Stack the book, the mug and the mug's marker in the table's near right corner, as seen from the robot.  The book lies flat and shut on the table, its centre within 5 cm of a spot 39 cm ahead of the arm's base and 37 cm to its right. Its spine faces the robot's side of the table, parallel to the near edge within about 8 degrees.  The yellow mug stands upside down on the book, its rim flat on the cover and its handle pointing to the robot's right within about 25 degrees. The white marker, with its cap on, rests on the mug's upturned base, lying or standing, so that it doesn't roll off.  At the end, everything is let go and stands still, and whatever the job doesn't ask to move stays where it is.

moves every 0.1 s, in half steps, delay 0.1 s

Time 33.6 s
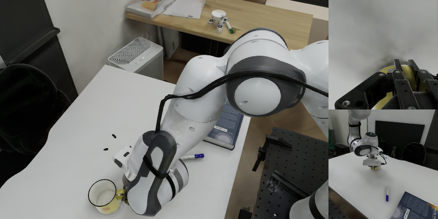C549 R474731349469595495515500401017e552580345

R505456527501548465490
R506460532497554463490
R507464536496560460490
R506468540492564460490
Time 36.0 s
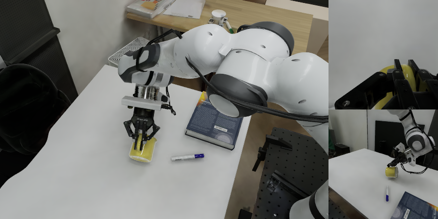C549 R485710386482565426403501525017e554591360

R489496524473572515490
R487494522482566511490
R488486518488562510490
R488488508493548507490
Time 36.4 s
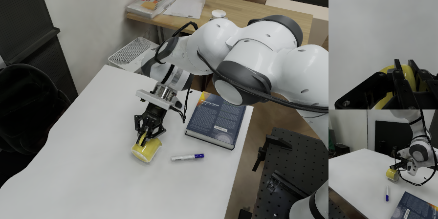C549 R486712392455555430416501555017e558590365

R489490502495536507490
R488500498495524505490
R486510497495516507490
R486508497496512507490
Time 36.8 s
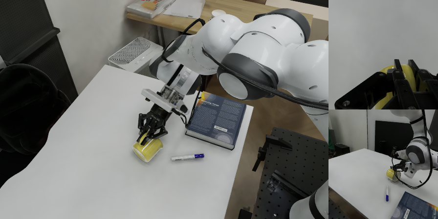C549 R486712393446554436425502566017e560586365

R486506499496510507490
R485504503496510507490
R485502503496510507490
R485502503496510507490
R485502503496510507490
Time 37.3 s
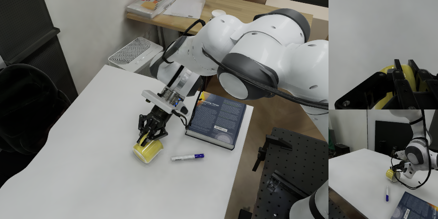C549 R486713392445554437426502567017e560586365

R489502502499506506490
R494502501499504506490
R498502502
hold
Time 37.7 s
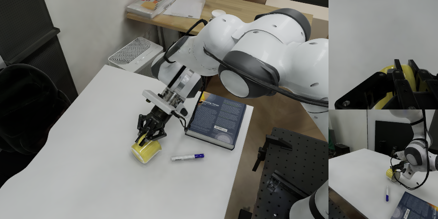C549 R485713393441552438428501570017e561586366

hold
hold
hold
R498500500500498498514
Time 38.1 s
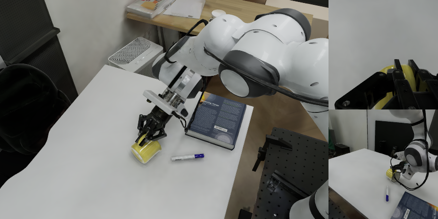C549 R485713393440551438429501570017e561586366

R498500500500498498510
R500500500500500498510
hold
R502502498505500493500
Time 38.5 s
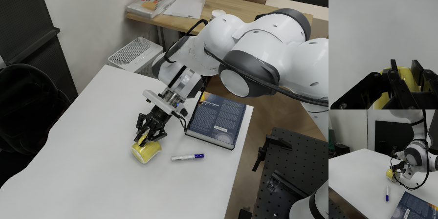C549 R484713393440551438428500570028e561586366

R504504501511500488500
R507506504523500476500
R512504502534500464500
R520502500544498452500
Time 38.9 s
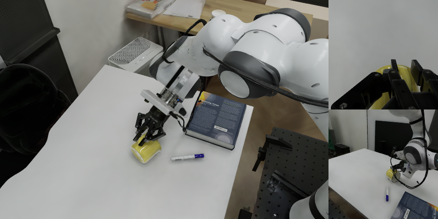C549 R483714394442557442429499570027e560585363

R525496499552498443500
R529494500557498440500
R531494500557500438500
R534496505559500438500
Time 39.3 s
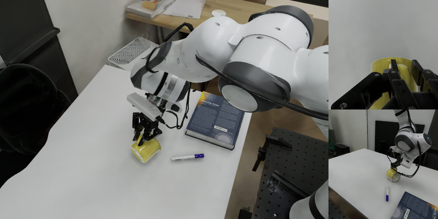C549 R483714395460583460428500570027e555578350

R537498509559500440500
R536498515559500440500
R533498519560500443500
R529500526563500441500
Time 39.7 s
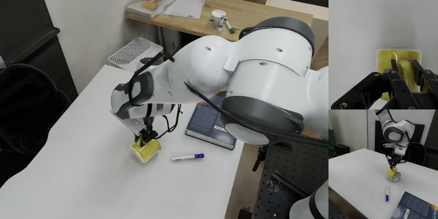C549 R486714394488598485428502570027e551575332

R526506532565500442500
R524508535567498442500
R517508538567498440500
R512504541565498440500
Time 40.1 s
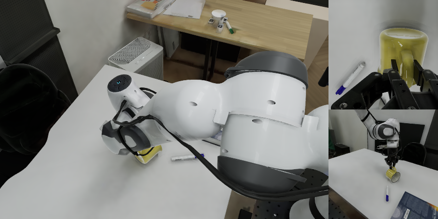C549 R490714395516598514429502571027e546582314

R507500544565498440500
R503496546562496445500
R500494543557496448500
R496492540549496457500
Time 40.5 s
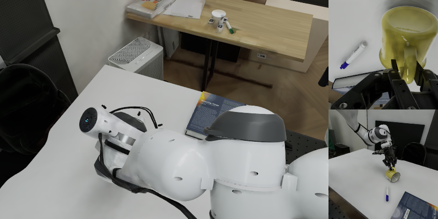C549 R493715397542582538430503571027e541598302

R495490536544496464500
R492488531534496472500
R491486525527496477500
R490486520519496485500
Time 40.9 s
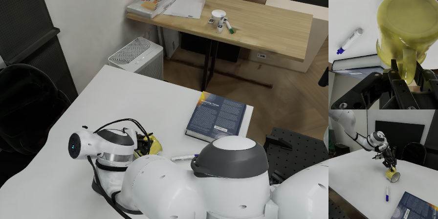C549 R494715399554567551430501571027e539611298

R491486516514496491500
R491484513510496492500
R492484509507496493500
R492486509507496493500
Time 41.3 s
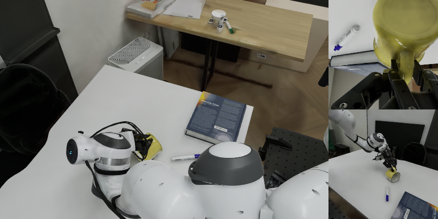C549 R494715401556563554430501571027e539615298

R493488507505498495500
R495494505
R497498504
hold
